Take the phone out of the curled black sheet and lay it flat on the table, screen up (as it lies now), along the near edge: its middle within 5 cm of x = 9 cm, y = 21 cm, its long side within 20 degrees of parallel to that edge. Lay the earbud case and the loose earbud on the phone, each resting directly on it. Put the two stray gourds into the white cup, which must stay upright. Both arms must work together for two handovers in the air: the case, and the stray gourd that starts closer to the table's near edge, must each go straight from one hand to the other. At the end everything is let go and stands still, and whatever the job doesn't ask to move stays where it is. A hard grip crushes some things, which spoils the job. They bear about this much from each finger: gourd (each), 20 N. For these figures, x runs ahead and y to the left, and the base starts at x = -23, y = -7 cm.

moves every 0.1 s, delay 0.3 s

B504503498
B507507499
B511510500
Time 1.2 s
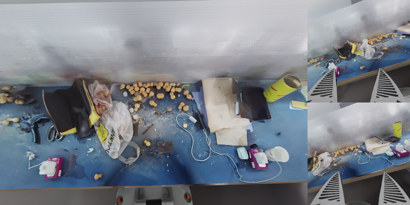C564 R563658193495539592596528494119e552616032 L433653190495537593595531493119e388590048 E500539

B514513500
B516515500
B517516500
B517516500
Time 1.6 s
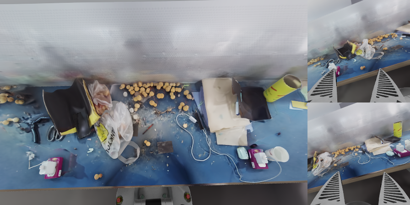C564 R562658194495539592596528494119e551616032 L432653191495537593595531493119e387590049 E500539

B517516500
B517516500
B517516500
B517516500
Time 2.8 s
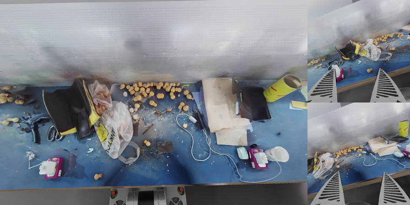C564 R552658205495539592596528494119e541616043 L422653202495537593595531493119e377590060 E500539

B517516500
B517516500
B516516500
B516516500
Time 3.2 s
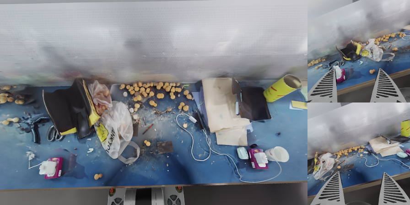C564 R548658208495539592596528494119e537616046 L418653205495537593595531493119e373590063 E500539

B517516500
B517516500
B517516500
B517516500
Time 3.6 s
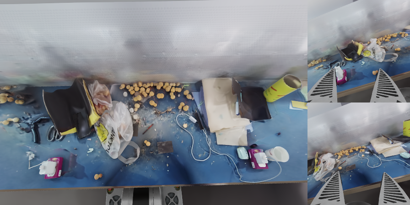C564 R545658212495539592596528494119e534616050 L415653209495537593595531493119e370590067 E500539

B517516500
B517516500
B517516500
B517516500
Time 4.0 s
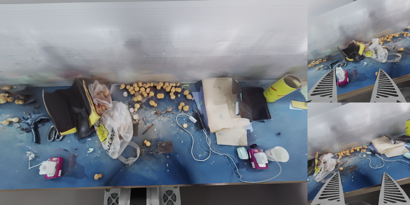C564 R541658215495539592596528494119e530616053 L411653212495537593595531493119e366590070 E500539

B517516500
B517516500
B517516500
B517516500
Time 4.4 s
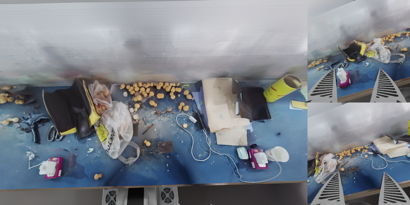C564 R538658218495539592596528494119e527616057 L408653215495537593595531493119e363590073 E500539

B517515500
B517515500
B517515500
B517516500
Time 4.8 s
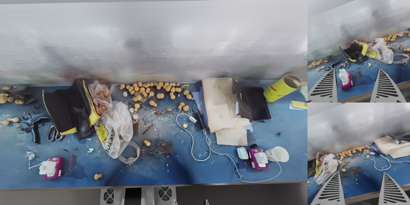C564 R534658222495539592596528494119e523616061 L404653219495537593595531493119e359590077 E500539

B517516500
B517516500
B517516500
B517516500
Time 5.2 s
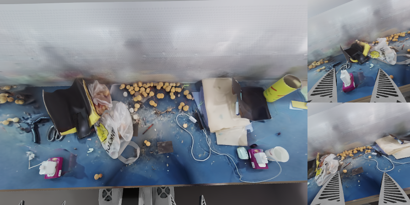C564 R530658226495539592596528494119e520616064 L400653223495537593595531493119e355590081 E500539

B517516500
B517516500
B517516500
B517516500
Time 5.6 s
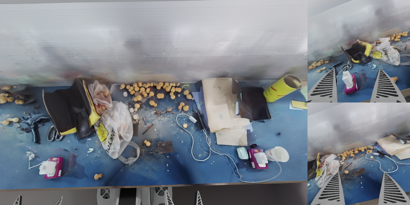C564 R527658230495539592596528494119e516616068 L397653226495537593595531493119e352590084 E500539

B513512500
B510509500
B506506500
B504504500
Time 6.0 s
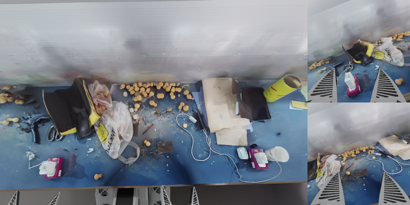C564 R523658233495539592596528494119e513616071 L393653230495537593595531493119e348590088 E500539

hold
hold
hold
L505505501498503500500
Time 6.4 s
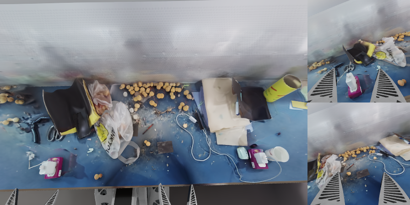C564 R522658235495539592596528494119e511616073 L392653231495537593595531493119e347590089 E500539

L510509501495507500500
L519519501490513500481
L528527501486519500481e497502506
L532530501484522500479e493509516
L529528504485521500487
L532527505485522501479
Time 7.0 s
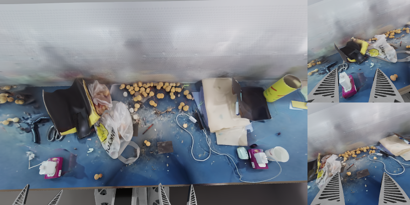C564 R522658235495539592596528494119e511616073 L398659232508546588593529476102e345588092 E500539

L533527505485523501486
L531527506486523501481
L527526507487522501488
L521525508489519501488
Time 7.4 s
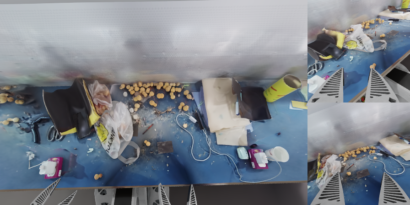C564 R522658235495539592596528494119e511616073 L409670232531562572583519447075e340589102 E500539

L515522510491516501494
L509515509494511501495e506485547
L505509508497507502500e504496529
L502496512501503501500
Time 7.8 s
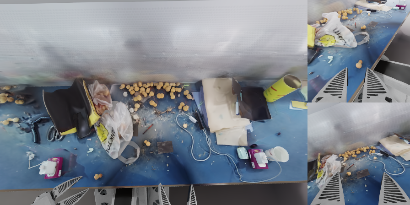C564 R522658235495539592596528494119e511616073 L422684233551575542561503421050e334583133 E500539

L500490513
L499496504
L499499501
hold
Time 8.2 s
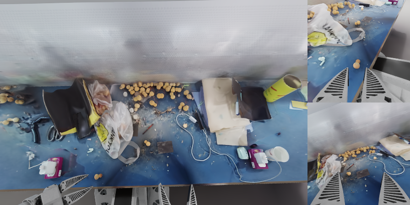C564 R522658235495539592596528494119e511616073 L424688235554577534554499416047e335580144 E500539

hold
L502502502
L504504503
L507505508
L510504513
L512497521504500500495e499523508
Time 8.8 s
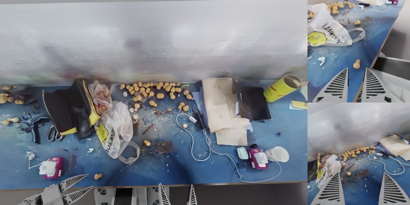C564 R522658235495539592596528494119e511616073 L424689235554577533554499416047e335581145 E500539

L511495524504500500495e499534501
L512497516502500498495
L511498511
L505502506e502524496
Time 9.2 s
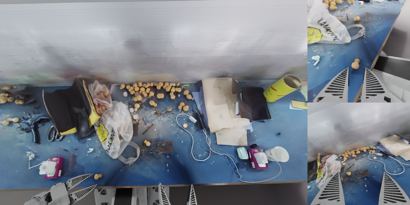C564 R522658235495539592596528494119e511616073 L427694236553578533554499416042e335586149 E500539

L503501504e502524493
L503502499499499499495
L502502498500500500495
L501501499500500500494
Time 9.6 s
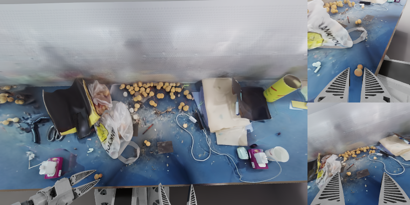C564 R522658235495539592596528494119e511616073 L430694240554577534554500416038e335596149 E500539

L501501499500500500494e502513495
L501501499500500500494e502515494
L503501497499500499494
L500500500500500500495
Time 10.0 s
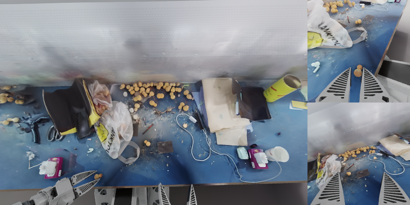C564 R522658235495539592596528494119e511616073 L430694241554577535554500416029e336599148 E500539

hold
L500495501
L499491501e502509495
L500486499e501508494
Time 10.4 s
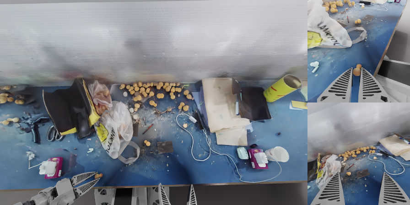C564 R522658235495539592596528494119e511616073 L430695240554577534554499416022e336602147 E500539

L501482498
L501483498
L501486498
L500492499
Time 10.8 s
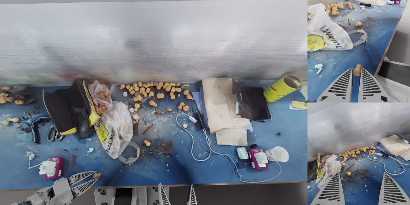C564 R522658235495539592596528494119e511616073 L430690241554577535554500416021e336603145 E500539

L499497500
hold
hold
hold
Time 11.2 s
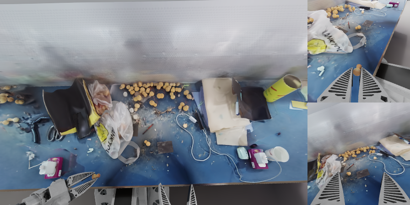C564 R522658235495539592596528494119e511616073 L430685240554577534554500416021e336602145 E500539

R491501503499498499500 L497499498
R483502506499495498500 L495498497500501499500
R465504513498490496500 L489496492501502497500
R451506518497486495500 L483494490502501496500
R443505521497484493493 L480499481500502496500e499500463
R442504522498484493493 L479498478500503495500e501504461
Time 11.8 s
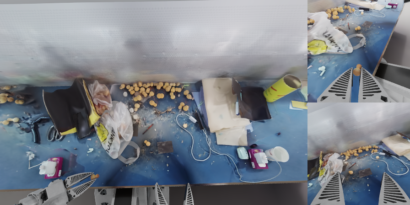C564 R516660236491541591597526498119e513619075 L429683240555575535553500415021e336601142 E500539

R442502523498483493494 L478495479500502494500
R443504524498483492500e516552569 L477495479500502494500
R447502524498485493495 L476494481501502494500
R452501523499486493500 L475493483502502494500
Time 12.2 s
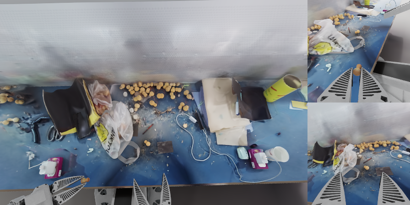C564 R492663242475547585596519518111e521635089 L421678235561571536550501413021e336600128 E500539

R458500521499488494500 L475492484502501494500
R463501519499489495500 L475491484502501494500
R465501517499490496500e514513563 L477493487501501495500
R467501516499491495500e528509568 L480495490501501496500e501492489
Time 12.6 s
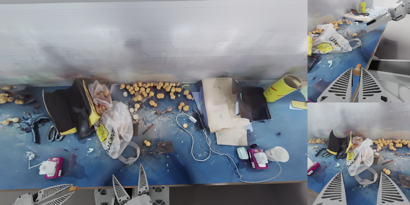C564 R470666248462553576592511538105e522651114 L412673228568564536546500411021e338600116 E500539

R467504518499490493493e527504573 L486496493e498489495
R465502522499489493493e518499574 L492500494500501499500
R463500527500488493494 L496501496
R457500527499487494500 L498500499
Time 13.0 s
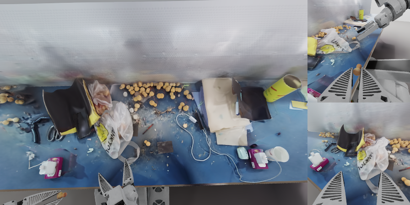C564 R455668251454556569586510549105e524656134 L405669224573559536545500411021e340600109 E500539

R451501527498486493495 Le497489502
R448500529499486493500 Le496487503
R447499530499485493495 L498503499
R446499529499485494500e487460568 L498502500
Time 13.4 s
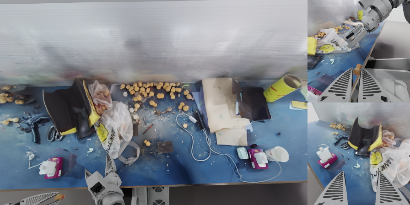C564 R434672256446564555574505567094e525653165 L403669222574558535544499410021e339598109 E500539

R458500533500496496500e483468548 L498501500
R472501540501506497500
R481509534501516499500 Le497489503
R490514534502524501500 Le497488504
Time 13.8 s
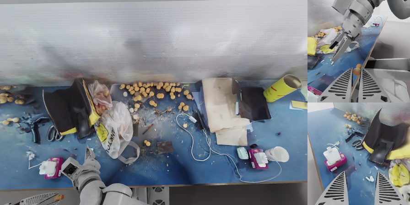C564 R413676261442571541559502580089e519643188 L403669222574558535544499410021e338596109 E500539

R492520526500526502500e459508475 L501502499
R494521525500526502500
R494515517500519502500
R495510510500513502500
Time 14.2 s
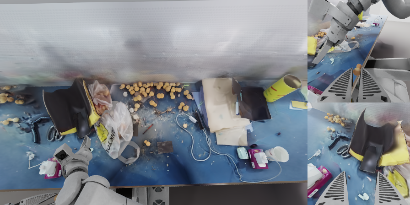C564 R405680279457571556578498562089e503640189 L403669222573558535544499410021e338593110 E500539

R498504505500506501500e483499489
R498501500e490500492
R498502497
hold
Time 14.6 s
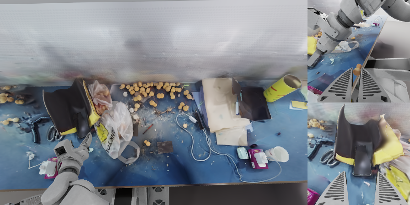C564 R404686286471569566591500541089e492640183 L403670222573558535544499410021e338593110 E500539

hold
hold
R500503502500500499495
R499505505500500500495
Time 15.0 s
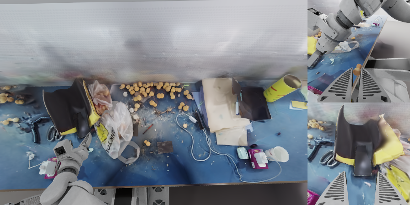C564 R404686286471570566591500540089e490640181 L403669222573558535544499410021e338593110 E500539

R498508511
R498511516e493495503
R499512518e491494503
R496512514
R497508512
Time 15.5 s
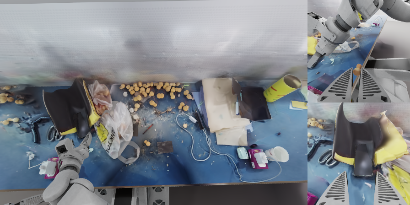C564 R403689288471570565591500541083e490639182 L403669222573558535544499410021e338593110 E500539

R498504510
R498501507
R498500505
R498499504501501500488
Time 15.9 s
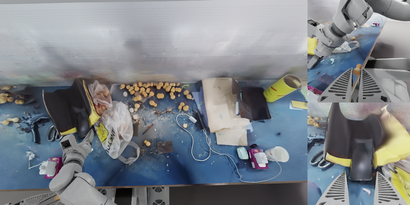C564 R402695293471570565591500541083e487637183 L403669222573558535544499410021e338593110 E500539

R499498503501501500488
R499497502501500500487
R500497502501500500493
R500498503501500500460
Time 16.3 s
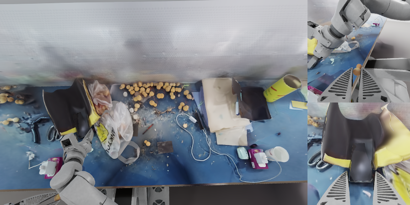C564 R402696294471570565592500540073e487636184 L403669222573558535544499410021e338593110 E500539

R501498503501500500460
R500498502500500500460
hold
hold
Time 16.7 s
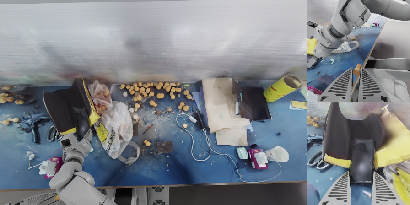C564 R402695294471570565591500540066e487636184 L403669222573558535544499410021e338593110 E500539

hold
hold
R501498499
R501497497
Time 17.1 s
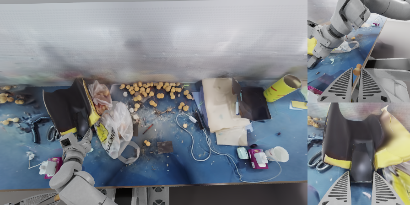C564 R402695295471570566591500540066e487636184 L403669222573558535544499410021e338593110 E500539

R504492490
R507489484499499499490
R510487475498497499490
R513486470498496499490
R517490465498491498490
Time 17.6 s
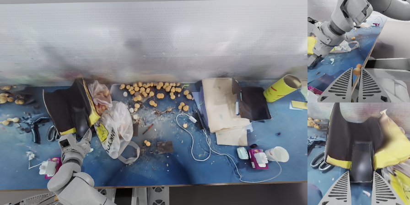C564 R402691293471570565591500541066e488637183 L403669222573558535544499410021e338593110 E500539

R520493463498486498490e524516489
R528499463498480498490e544516499
R528504460498475498490
R535505465500474496490
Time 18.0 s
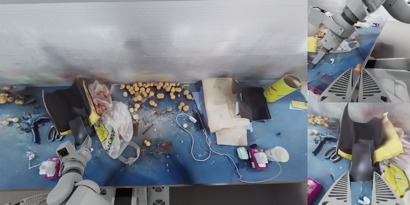C564 R408685281465572561587500550066e495642180 L403669222573558535544499410021e338593110 E500539

R536503468500474496490
R535503470500475497490e592469529
R535501475501477497490e587458525
R537499482502478498490
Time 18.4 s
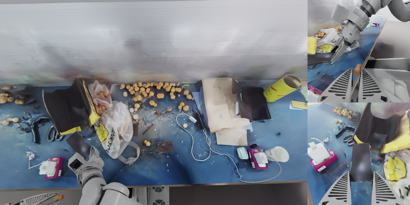C564 R417685264447574542563501577066e518644185 L403669222573558535544499410021e338593110 E500539

R534499484502478498490
R530502480501479498490
R527502479501479499490
R520501485501484500490
